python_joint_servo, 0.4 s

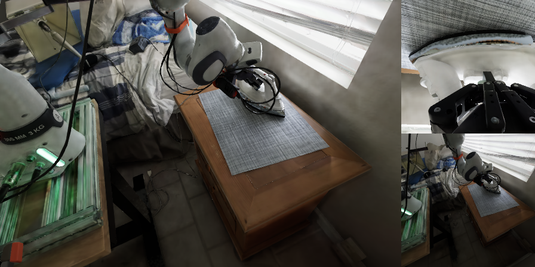R joints 0 53 2 -114 -4 202 -1, 689 32 342, 57 6 -82, -11 99 -1, 0. Camera 280 -503 815, 18 65 -74, 91 -39 -12
arm.servo_j([0.000, 0.923, 0.026, -1.990, -0.063, 3.528, -0.017])
arm.gripper.move(0.000)

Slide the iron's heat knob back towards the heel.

arm.servo_j([0.050, 0.918, 0.003, -2.001, -0.012, 3.536, -0.005])
